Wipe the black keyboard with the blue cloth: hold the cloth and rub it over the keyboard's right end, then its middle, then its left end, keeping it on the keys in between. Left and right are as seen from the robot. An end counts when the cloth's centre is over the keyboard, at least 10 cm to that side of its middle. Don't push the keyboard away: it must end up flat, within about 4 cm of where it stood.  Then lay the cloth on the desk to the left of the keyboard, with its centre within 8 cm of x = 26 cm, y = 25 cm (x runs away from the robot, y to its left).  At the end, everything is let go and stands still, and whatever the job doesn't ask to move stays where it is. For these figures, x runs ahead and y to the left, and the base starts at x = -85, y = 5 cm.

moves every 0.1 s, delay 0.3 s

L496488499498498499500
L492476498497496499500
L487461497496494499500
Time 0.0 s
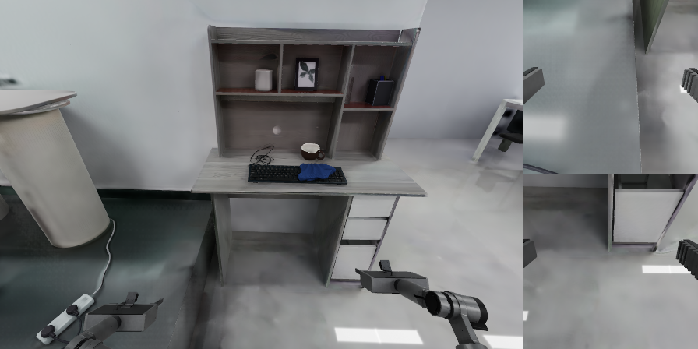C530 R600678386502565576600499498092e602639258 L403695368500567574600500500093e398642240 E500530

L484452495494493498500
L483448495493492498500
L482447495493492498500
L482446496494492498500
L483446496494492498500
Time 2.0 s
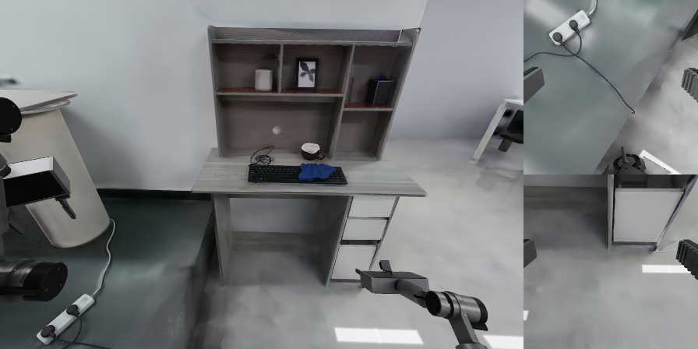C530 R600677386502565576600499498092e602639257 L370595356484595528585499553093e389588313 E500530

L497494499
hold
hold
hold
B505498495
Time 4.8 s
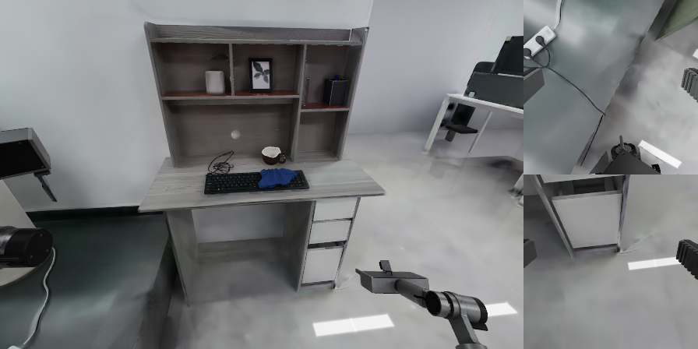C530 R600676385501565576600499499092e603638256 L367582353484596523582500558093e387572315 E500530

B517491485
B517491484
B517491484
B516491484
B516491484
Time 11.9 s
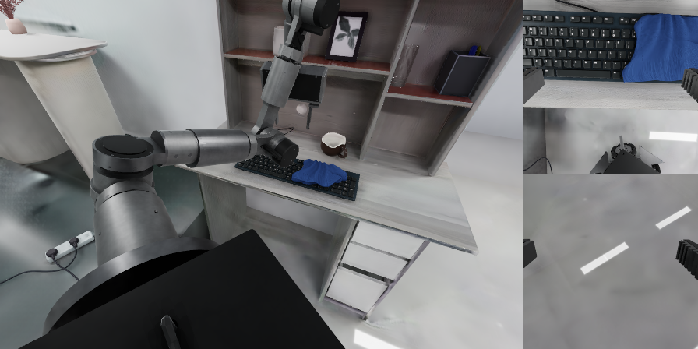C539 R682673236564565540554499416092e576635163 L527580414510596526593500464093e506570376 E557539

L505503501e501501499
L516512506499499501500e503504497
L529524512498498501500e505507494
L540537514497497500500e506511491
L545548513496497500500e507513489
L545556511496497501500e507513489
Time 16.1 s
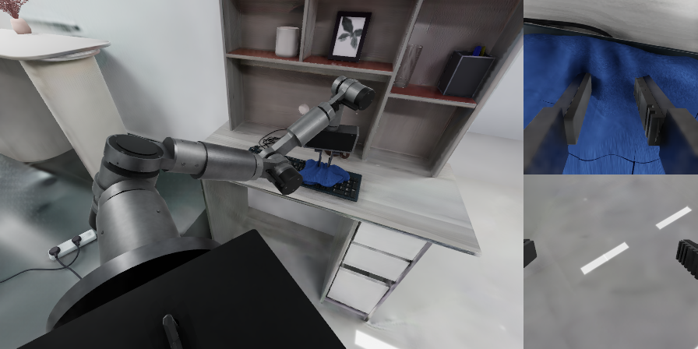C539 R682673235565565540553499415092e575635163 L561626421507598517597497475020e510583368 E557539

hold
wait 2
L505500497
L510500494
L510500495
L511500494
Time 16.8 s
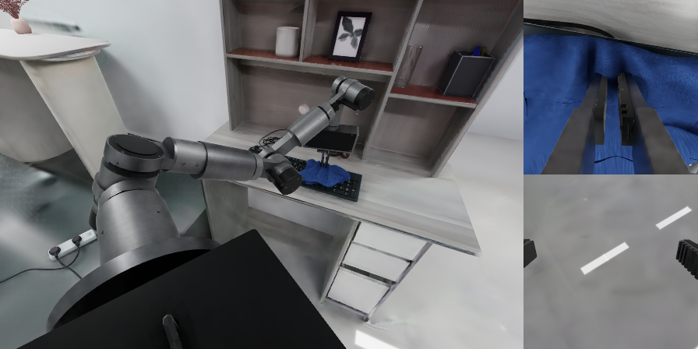C539 R682673235565565540553499415092e575635163 L561626421506598517597498476007e511582368 E557539

L512500493
L513500492
L510500494
L510499494
L512499494
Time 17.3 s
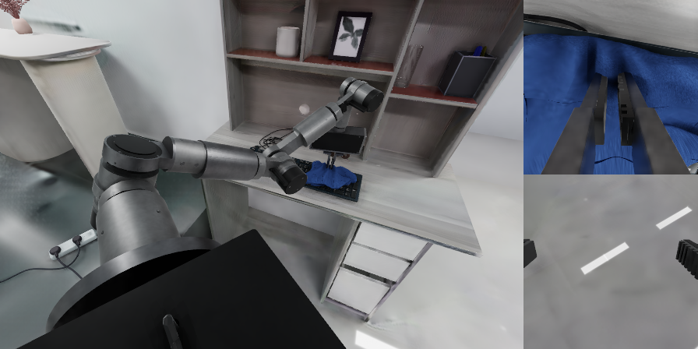C539 R682673235565565540553499415092e575635163 L567626418507598517597498476007e513580366 E557539

L511500494
L500500499
L490500504
L486501506
L488501505
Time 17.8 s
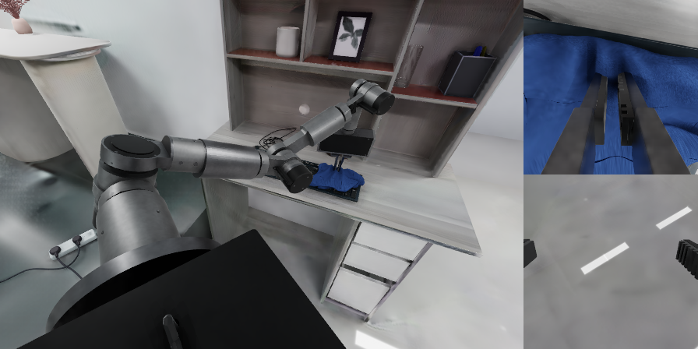C539 R682673235565565540553499415092e575635163 L572626415507598517597498476007e515578365 E557539

L488501505
L487501506e490507509
L486501506e490506509
L486501506
L489501505
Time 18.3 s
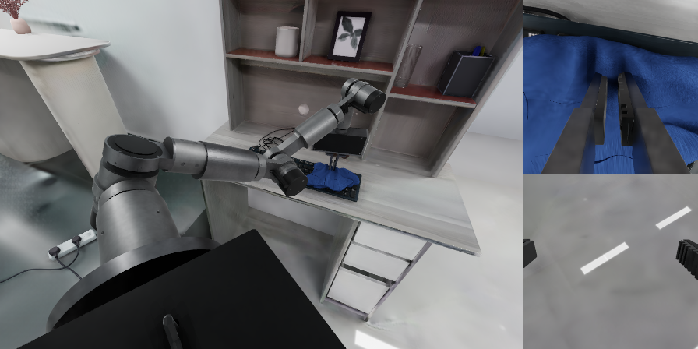C539 R682673235565565540553499415092e575635163 L567626417508598516597496475007e513581366 E557539

L488501505
L486500505
L486500506
L486500506
L488500505
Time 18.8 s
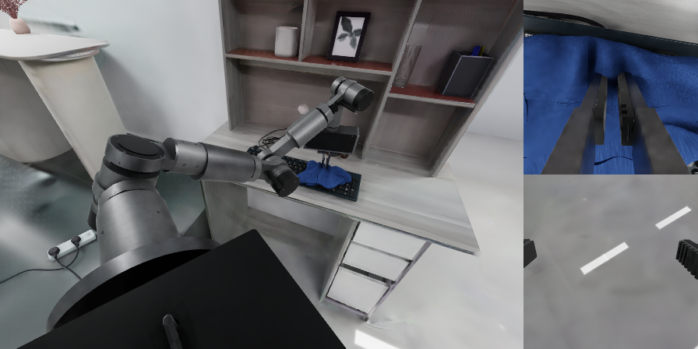C539 R682673235565565540553499415092e575635163 L561626420508598516597496475007e509585369 E557539

L488501505
L487501505
L487501506
L487501506
L488500505
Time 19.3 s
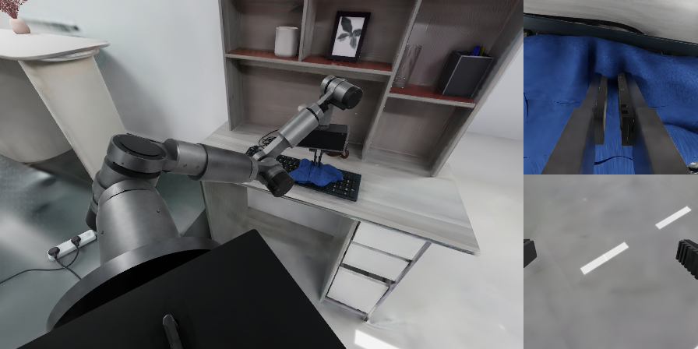C539 R682673235565565540553499415092e575635163 L554626423508598516597496475007e505588371 E557539

L488500505
L486500505
L486500505
L486501506
L488501505
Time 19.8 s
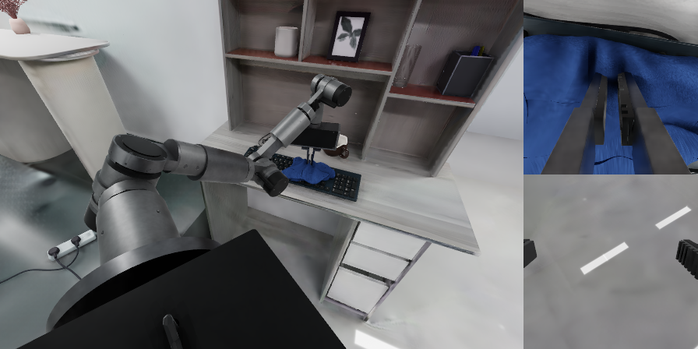C539 R682673235565565540553499415092e575635163 L548626425508598516597496475007e502589373 E557539

L488500505
L487500505
L486500506
L486500506
L488500505
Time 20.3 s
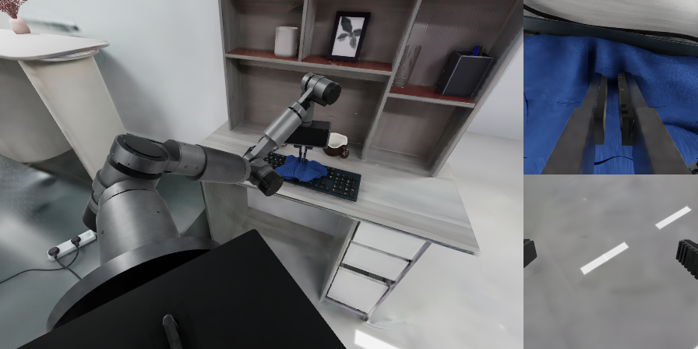C539 R682673235565565540553499415092e575635163 L541626428508598516597496475007e498591375 E557539

L488500505
L487500505
L486500506
L486501506
L489500505
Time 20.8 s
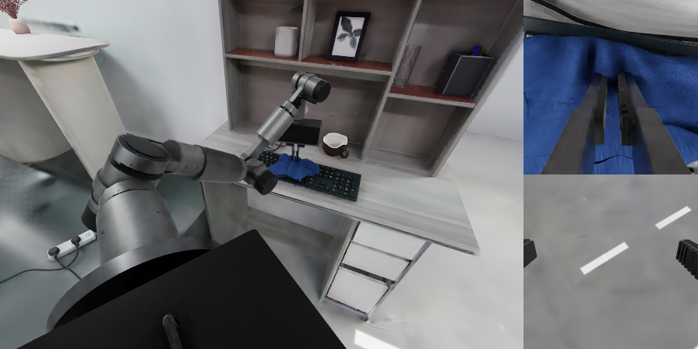C539 R682673235565565540553499415092e575635163 L535626431508598516597497475007e494592377 E557539

L488500505
L487500505
L486500505
L486501506
L488501505
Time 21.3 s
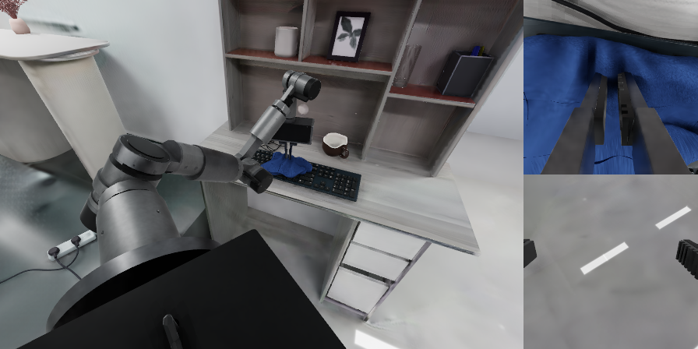C539 R682673235565565540553499415092e575635163 L529626434508598516597497475007e491593378 E557539

L489500505
L487500505
L486500506
L486500506
L488499505
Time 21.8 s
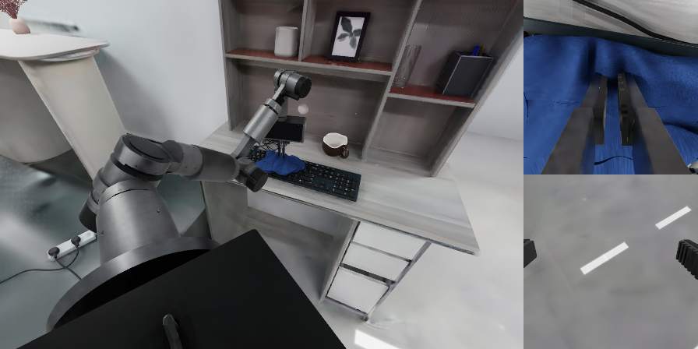C539 R682673235565565540553499415092e575635163 L522626437508598517597496475007e486594380 E557539

L489499504
L489500504
L490501504
L491501503
L492500503
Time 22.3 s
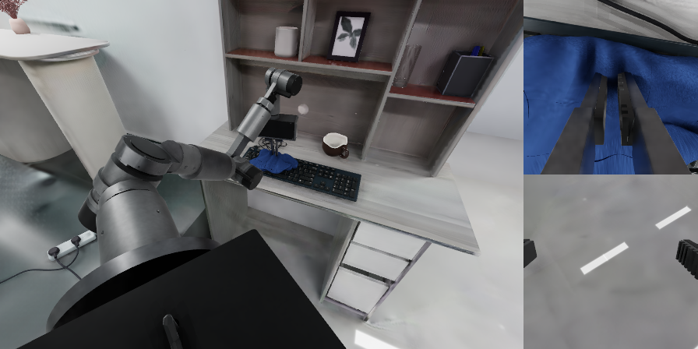C539 R682673235565565540553499415092e575635163 L516626439508598516597497475007e483594382 E557539

L492500503
L493500503
L494500502
L495500502
L495500502
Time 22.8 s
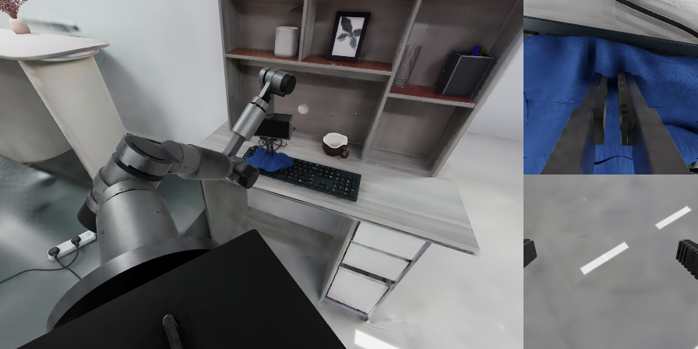C539 R682673235565565540553499415092e575635163 L512626441508598517597497475007e480595383 E557539

L495500502
L496500502
L496501502
L496501502
L496500501
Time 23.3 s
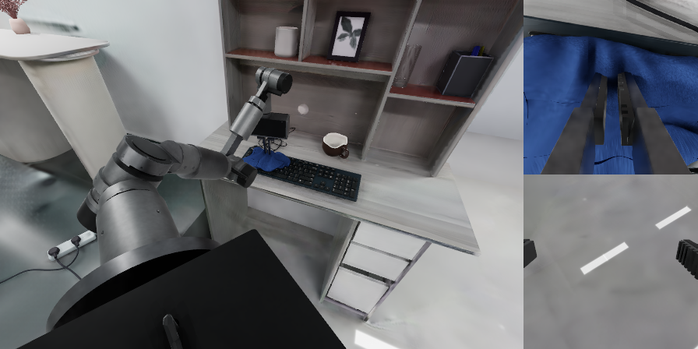C539 R682673235565565540553499415092e575635163 L510626442508598516597497475007e479595383 E557539

L495499501
L495499502
L496500502
L496500501
L496500501
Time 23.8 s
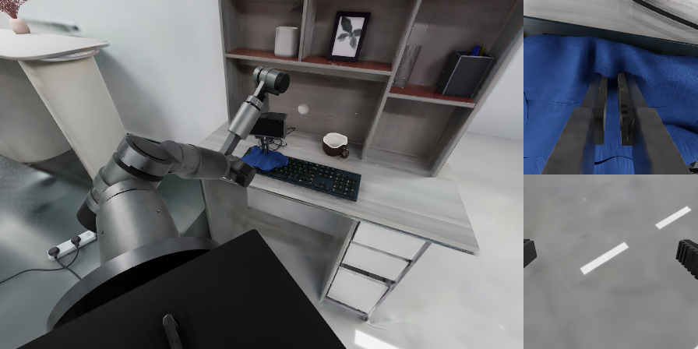C539 R682673235565565540553499415092e575635163 L508626443508598516597497475007e478595383 E557539

L497500501
L498500501
hold
L499501500
hold
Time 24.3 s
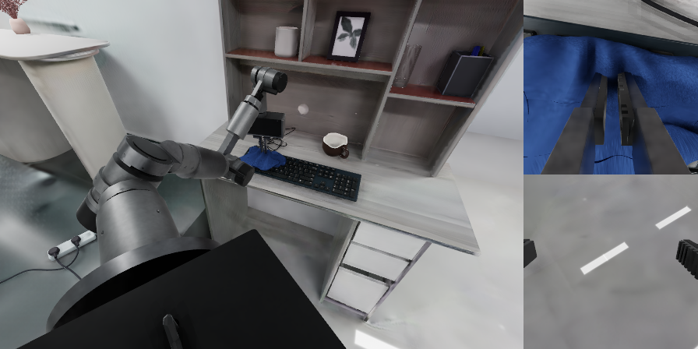C539 R682673235565565540553499415092e575635163 L506626443508598516597497475007e476594384 E557539

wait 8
L492494504
L484487508501501500500
L475479513502503500500
L468474517502503500500
L465471519502503500500
L464470519502503500500
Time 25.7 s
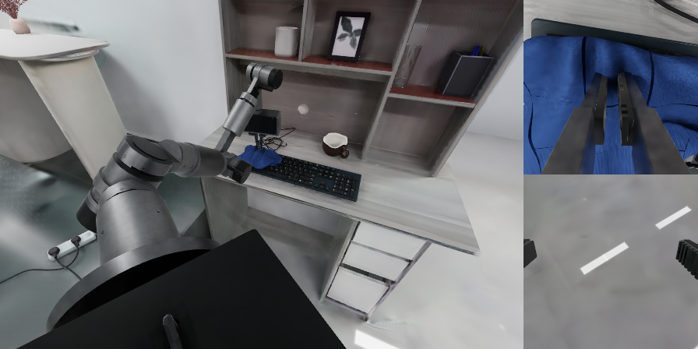C539 R682673235565565540553499415092e575635163 L499622446507598518596498473007e473591387 E557539

L464470520502503500500
L463470520502503500500
L464470519502503499500
L465470518503503499500
L472476514502502500500
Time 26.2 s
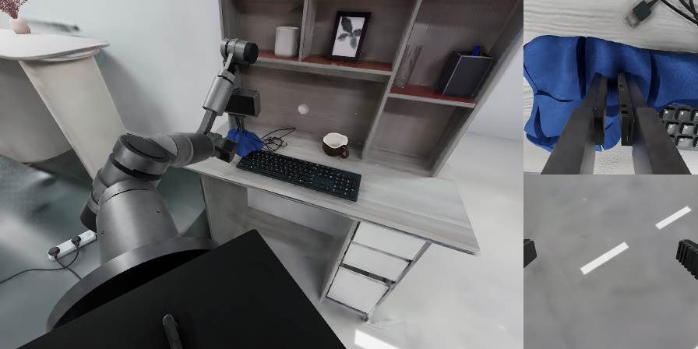C539 R682673235565565540553499415092e575635163 L480607456508598520594499467007e462580393 E557539

L479482511501502500500
L490491506
L497497502
hold
hold
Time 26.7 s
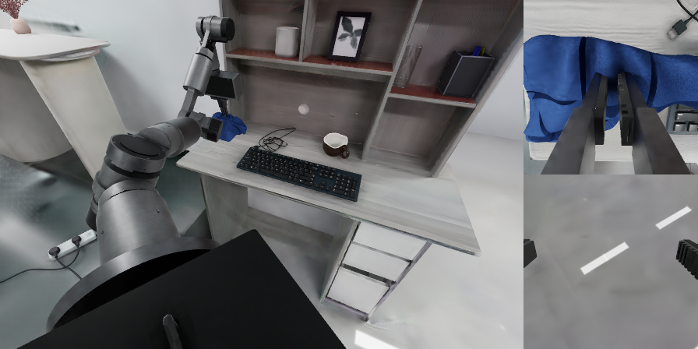C539 R682673235565565540553499415092e575635163 L467596463509597523593500463007e454570396 E557539

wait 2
L501508506501499499500e503504499
L502530518e510513497
L500556528501499498500e517522494
L497574527500499499500e520527492
L495576517499500502500e518526491
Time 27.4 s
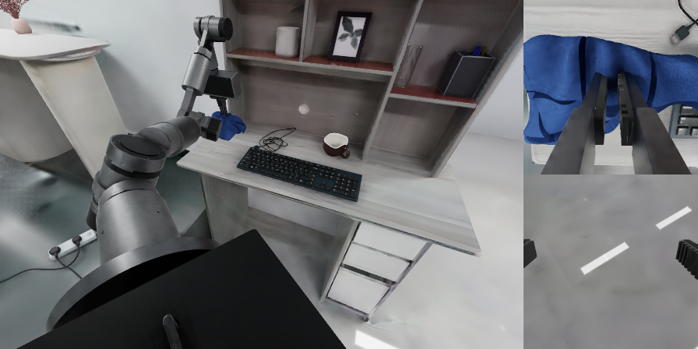C539 R682673235565565540553499415092e575635163 L467601467510597524593499463007e455572395 E557539

L496554507499501502500e511517493
L498523501e504506497
L501505500
hold
hold
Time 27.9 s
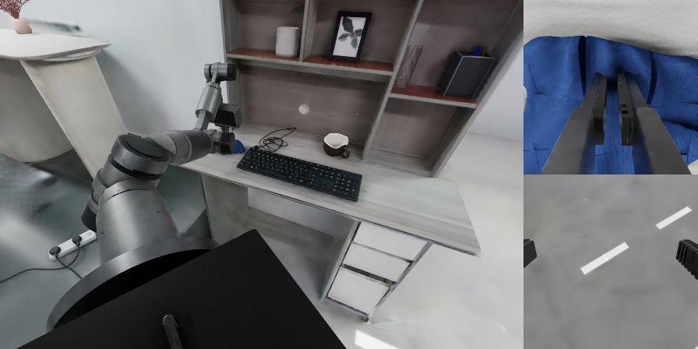C539 R682673234565565540553499415092e575635163 L466631474510597523593499463007e462582392 E557539

hold
hold
L500501500500500500512
L500503500500500500512
L500502500500500500522
L500501500500500500516
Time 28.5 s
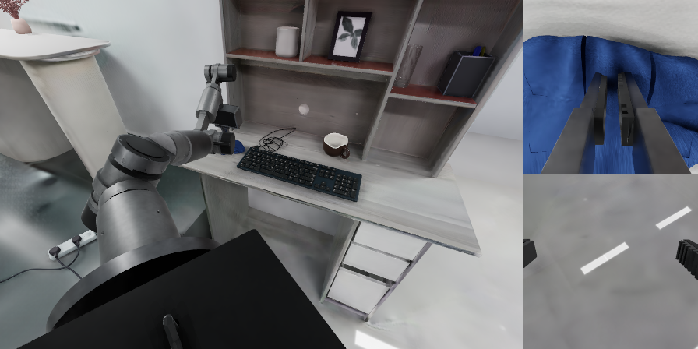C539 R682673235565565540553499415092e575635163 L466631474510597523593499463012e462582392 E557539

L500500500500500500508
hold
hold
hold
L500488500
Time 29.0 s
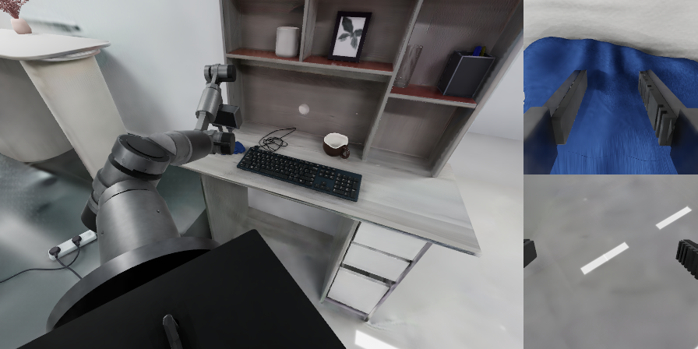C539 R682673235565565540553499415092e575635163 L466631475510597523593499463034e462582392 E557539

L500476499
L497462493502500499522
L494453486505500498522
L492452482506500498536
L492453481506500498524
L494462485505499498527
L496471488504499498515
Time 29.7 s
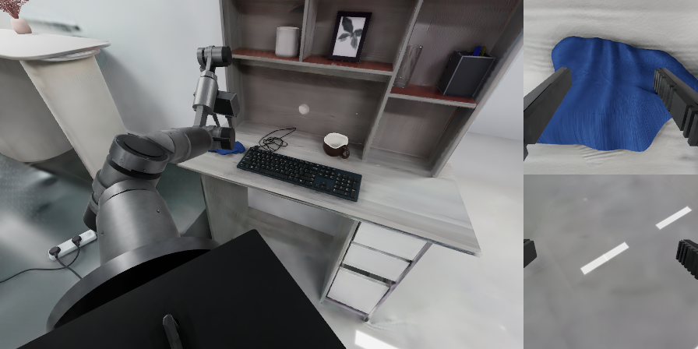C539 R682673235565565540553499415092e575635163 L465614471512595528593500462060e462579393 E557539

L498485494502500499506
L499496499
hold
hold
hold
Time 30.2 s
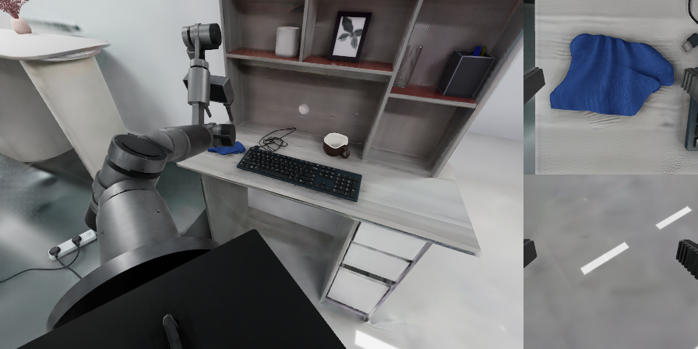C539 R682673235565565540553499415092e575635163 L462599464514593534593500463092e463578393 E557539

hold
hold
hold
hold
hold
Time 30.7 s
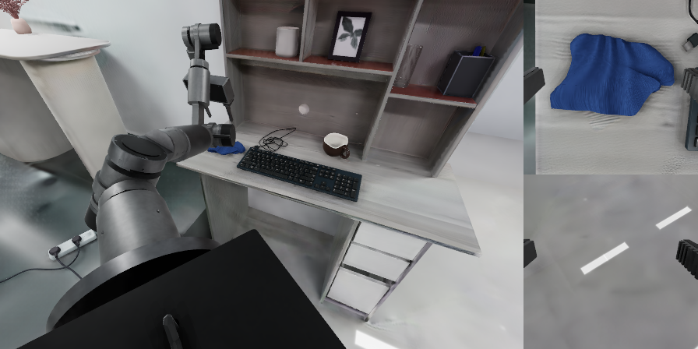C539 R682673235565565540553499415092e575635163 L462599464514593534593500463092e463578393 E557539

hold
hold
hold
hold
hold
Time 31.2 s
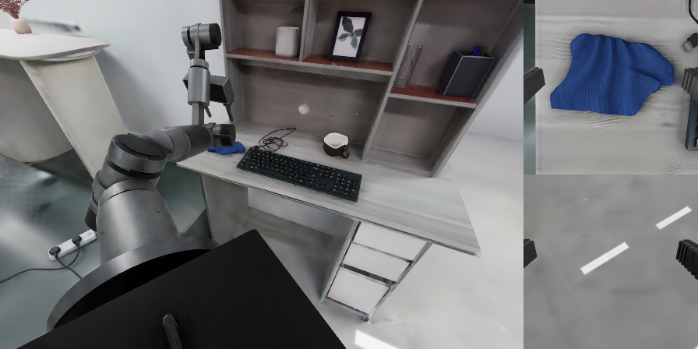C539 R682673235565565540553499415092e575635163 L462599464514593534593500463092e463578393 E557539

done
